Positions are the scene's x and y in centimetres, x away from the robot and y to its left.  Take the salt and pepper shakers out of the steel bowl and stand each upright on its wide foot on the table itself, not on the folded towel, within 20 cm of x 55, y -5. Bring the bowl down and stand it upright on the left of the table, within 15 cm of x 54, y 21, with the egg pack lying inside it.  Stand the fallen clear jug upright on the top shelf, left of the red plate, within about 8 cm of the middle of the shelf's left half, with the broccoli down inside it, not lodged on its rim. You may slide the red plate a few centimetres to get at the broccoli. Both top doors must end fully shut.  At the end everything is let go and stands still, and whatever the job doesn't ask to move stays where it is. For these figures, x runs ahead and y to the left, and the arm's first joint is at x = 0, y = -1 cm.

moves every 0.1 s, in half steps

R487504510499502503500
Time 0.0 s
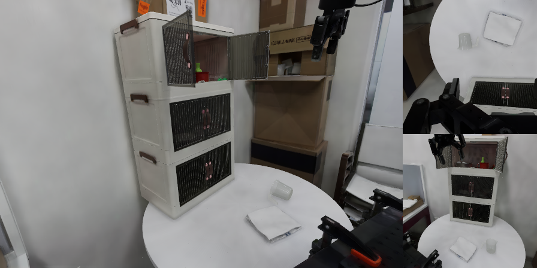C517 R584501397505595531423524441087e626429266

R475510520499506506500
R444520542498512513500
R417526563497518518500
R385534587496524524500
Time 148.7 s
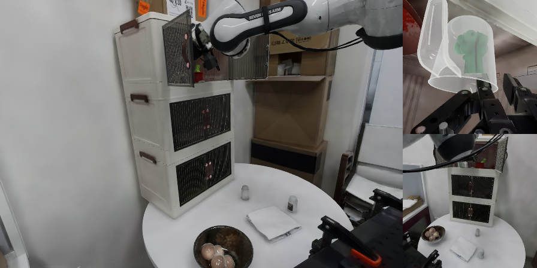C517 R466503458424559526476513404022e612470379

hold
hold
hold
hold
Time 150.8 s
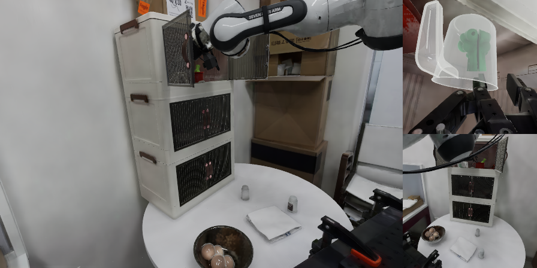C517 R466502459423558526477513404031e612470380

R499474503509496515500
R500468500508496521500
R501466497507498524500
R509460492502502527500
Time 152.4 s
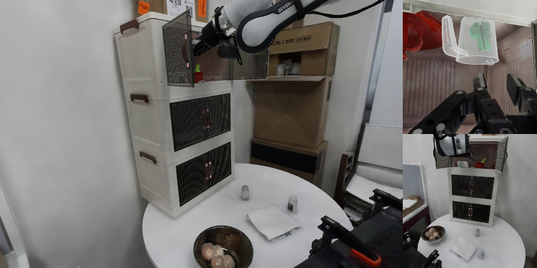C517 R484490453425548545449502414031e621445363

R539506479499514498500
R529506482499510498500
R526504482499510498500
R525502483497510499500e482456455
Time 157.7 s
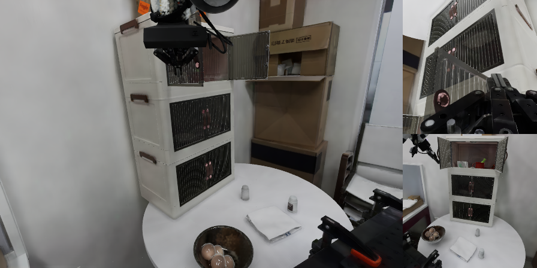C517 R485504411496576564400498496000e590421318

R595534528495482491500
R587536526494480494500
R575536527494480494500
R567538541494478494500
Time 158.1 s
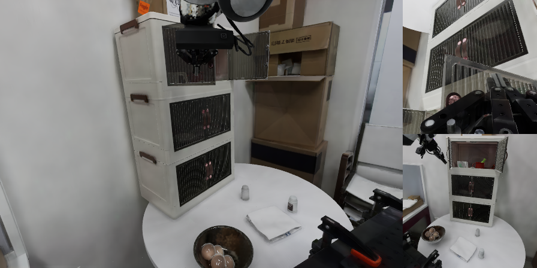C517 R498503420491575566401497490000e595420314

R562538556495476496500
R552540581496474498500
R542542599497472499500
R514544607496470500500
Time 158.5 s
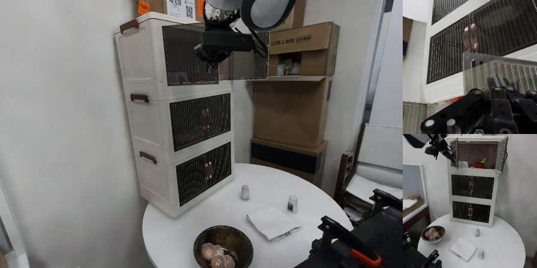C517 R508502434483572567402494482000e597420316

R484548611496468500500
R454548608496470500500
R433548605495470503500
R423548592494474501500
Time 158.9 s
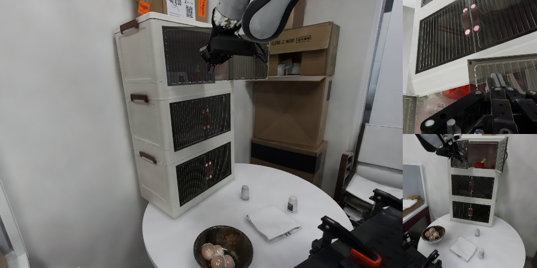C517 R508502448475570567404492472000e596422325

R423548580493478500500
R424546568493482497500
R424544556493486497500
R432544546492488498500
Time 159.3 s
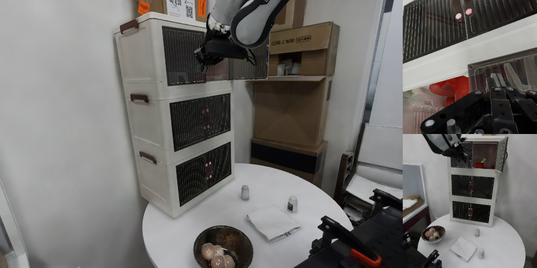C517 R501502459469569566406490466000e594427337

R437546539491488496500
R449548524491490494500
R461550512491492494500
R470550504490492492500
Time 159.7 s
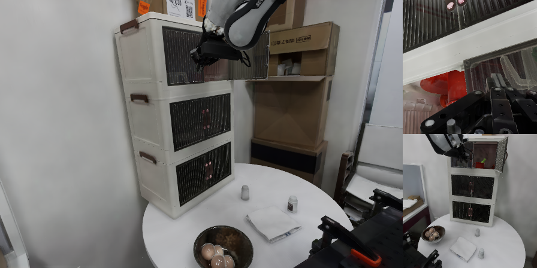C517 R498501463467568565407488465000e592429341

R474550500490492492500
R475550497490492492500
R476550496490494492500
R479546496491494494500
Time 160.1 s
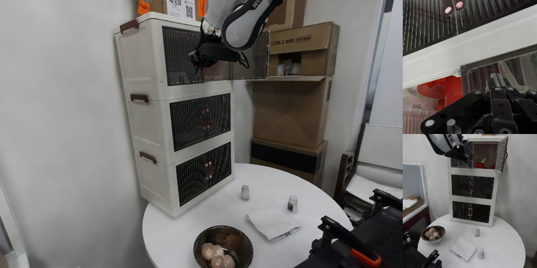C517 R496504463467570563407489464000e592430343

R484532501494494494500
R492516502
R500500500500500500500
R500500500
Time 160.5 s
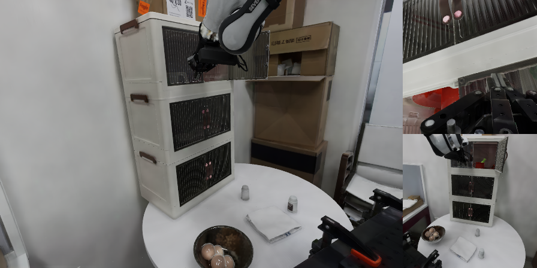C517 R495508463467572561408490463000e591431345

hold
hold
R515496493501496497500
R531494486503492493500
R566490474503486486500
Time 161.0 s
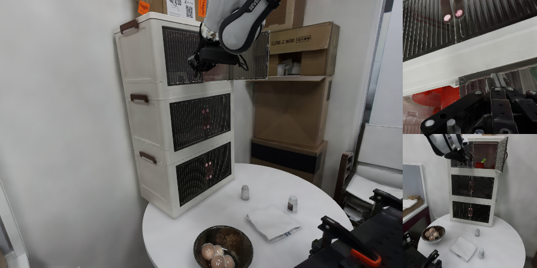C517 R496508463467572561408491461000e592431344

R599486458503482482500
R645480458493492481500
R681476462485506483500
R704478469475520482500
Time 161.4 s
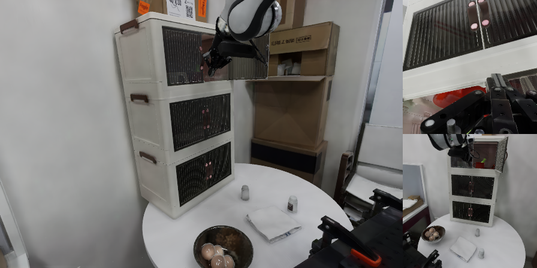C517 R513505463469578555409493459000e598427339

R712480475470528481500
R709482477468532482500
R707482481466532483500
R702484488468530487500
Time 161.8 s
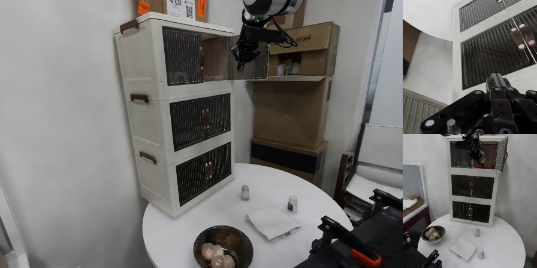C517 R539504462481587545404494472000e602423330

R701482498470526490500
R691486516485506495500
R682490529498488501500
R650498534514466508500
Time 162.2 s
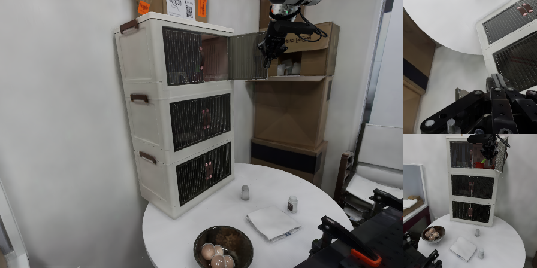C517 R570502466484592537403493476000e606422328

R620504534525454510500
R576504524526464508500
R557512524530460507500
R545514524536456509500
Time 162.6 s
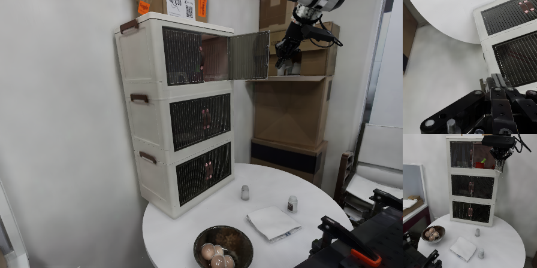C517 R581502472468585542412490453000e609422330

R550516528542448512500
R563518534545446512500
R568520538545444512500
R565518540543442513500
